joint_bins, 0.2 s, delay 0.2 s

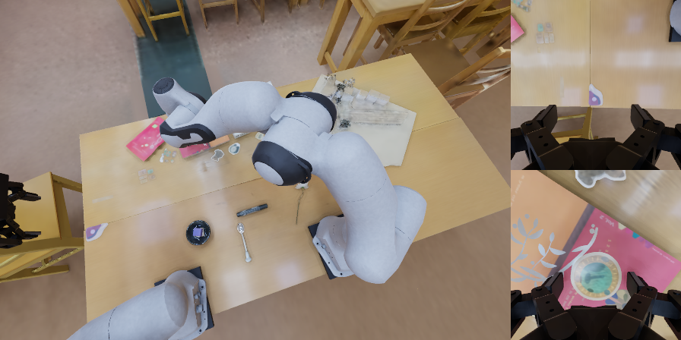R joints 32 51 5 -81 -6 131 136, 589 112 34, 0 -1 -100, -61 79 0, 74. L joints 9 -36 19 -144 11 110 66, 317 497 340, 0 -1 -100, -100 1 0, 85. Camera 89 -1 862, 30 -11 -95, -33 -95 1

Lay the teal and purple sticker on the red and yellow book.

124 110 129 109 129 130 120 221 128 128 128 128 128 128 128 255
